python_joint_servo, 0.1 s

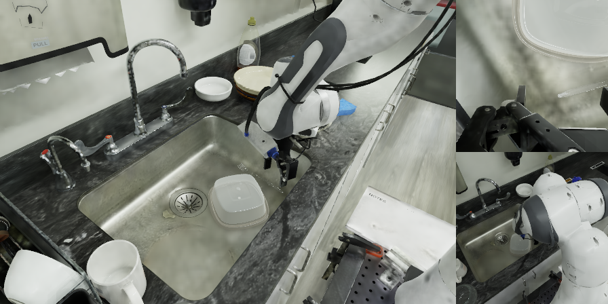R joints -3 18 -12 -141 12 154 90, 440 -133 -47, -6 4 -100, 89 -46 -8, 79. Camera 205 449 542, 44 -63 -64, -80 -60 5
arm.servo_j([-0.058, 0.319, -0.215, -2.456, 0.202, 2.690, 1.579])
arm.gripper.move(0.079)

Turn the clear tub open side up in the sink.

arm.servo_j([-0.070, 0.345, -0.198, -2.469, 0.267, 2.783, 1.625])
arm.gripper.move(0.080)
